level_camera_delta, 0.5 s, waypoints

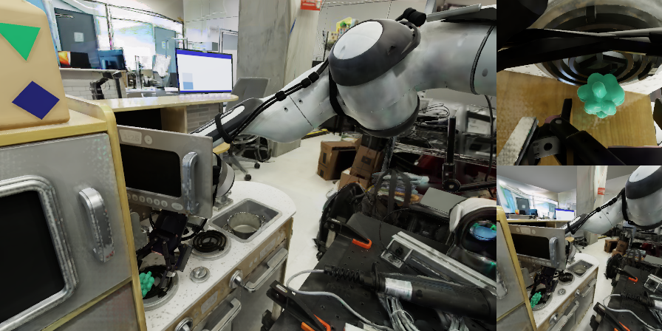R -209 462 423, -26 72 -65, 94 4 -34, 75. Camera 511, 2 36 93, 100 -5 0

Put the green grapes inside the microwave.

R488514497500500503483
